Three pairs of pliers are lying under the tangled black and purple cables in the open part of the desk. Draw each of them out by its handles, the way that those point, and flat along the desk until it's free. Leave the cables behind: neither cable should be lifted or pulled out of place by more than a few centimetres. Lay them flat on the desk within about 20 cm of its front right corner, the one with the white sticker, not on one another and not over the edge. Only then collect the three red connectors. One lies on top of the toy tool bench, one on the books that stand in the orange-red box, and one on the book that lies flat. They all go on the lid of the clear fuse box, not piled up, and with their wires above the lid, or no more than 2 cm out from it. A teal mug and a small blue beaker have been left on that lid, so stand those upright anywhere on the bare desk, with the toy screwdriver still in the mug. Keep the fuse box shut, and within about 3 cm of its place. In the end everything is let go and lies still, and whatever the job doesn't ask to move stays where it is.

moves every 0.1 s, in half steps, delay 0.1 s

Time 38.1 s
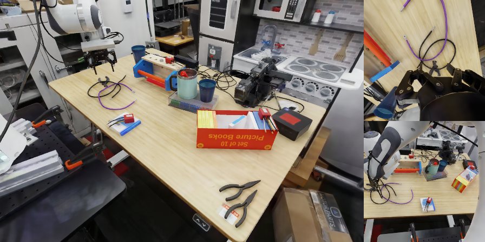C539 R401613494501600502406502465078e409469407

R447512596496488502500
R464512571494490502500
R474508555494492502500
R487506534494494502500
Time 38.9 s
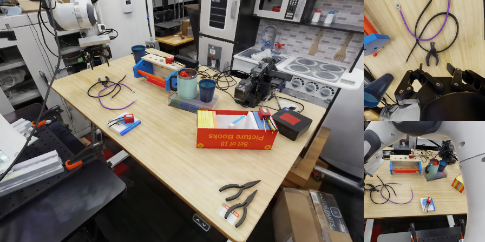C539 R391615510501600502408502460078e404480415

R498500500496496502500
R498498500496496502500
hold
hold
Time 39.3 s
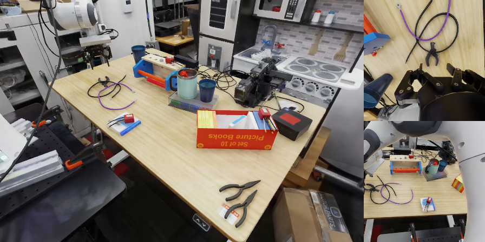C539 R391615510501600500409501459078e404480415

hold
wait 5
R500510502
R498522504
R494544506500498500500
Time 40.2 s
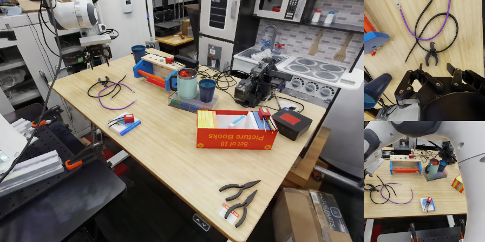C539 R391615510500600500409500458078e404481415

R492564510500496500500
R494572514
R498574516
R503564518
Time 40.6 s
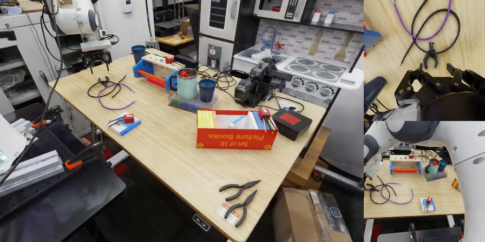C539 R389622510499600498410498457078e403486417

R505554518506496498500
R507542518506496498500
R506532516506498496500
R508524516506498496500
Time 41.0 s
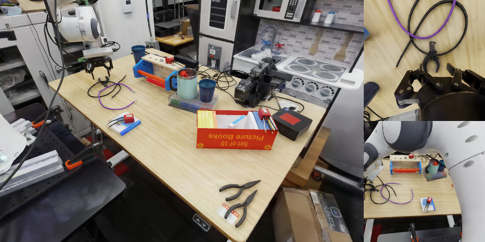C539 R388630510498600497410497457078e403492419

R508520516508498496500
R506514514508498496500
R508510512506498496500
R508506510506498496500
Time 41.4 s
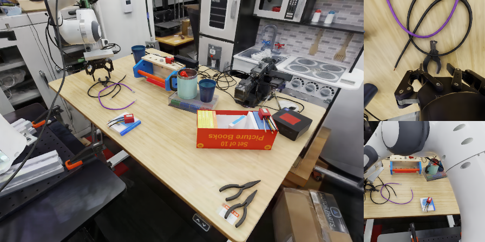C539 R388633510498600497410497457078e402495420

R508504512506498496500
R508504510506498496500
R508504510506498496500
R506504508504498498460
